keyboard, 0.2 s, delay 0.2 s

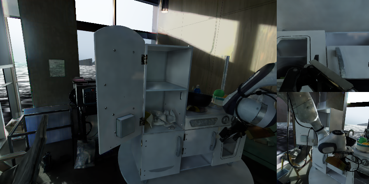R 515 423 678, -10 93 36, -97 -2 -23, 88. Camera 746, 1 22 97, 100 -3 0

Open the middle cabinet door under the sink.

-
